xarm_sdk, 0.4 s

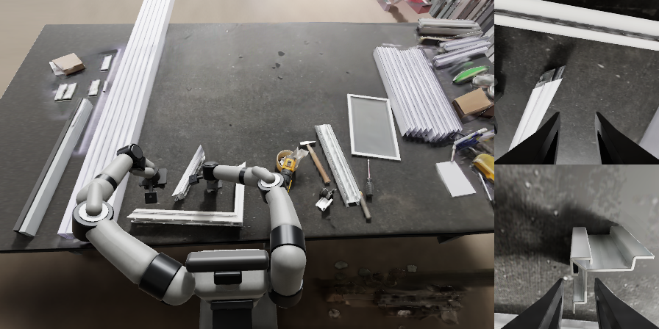R 449 81 46, 1 0 -100, 100 8 1, 27. L 381 299 188, 0 1 -100, -8 100 1, 31. Camera -131 -32 1194, 52 -3 -85, -4 -100 1
right.set_servo_cartesian([449.1, 81.5, 45.9, 179.5, 0.0, 94.8])
right.set_gripper_position(257)
left.set_servo_cartesian([381.5, 299.1, 188.3, 179.5, 0.1, -175.3])
left.set_gripper_position(289)

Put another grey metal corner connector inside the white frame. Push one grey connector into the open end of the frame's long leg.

right.set_servo_cartesian([450.9, 78.9, 85.0, 179.5, 0.2, 94.7])
right.set_gripper_position(261)
left.set_servo_cartesian([381.5, 299.2, 188.3, 179.5, 0.2, -175.3])
left.set_gripper_position(291)
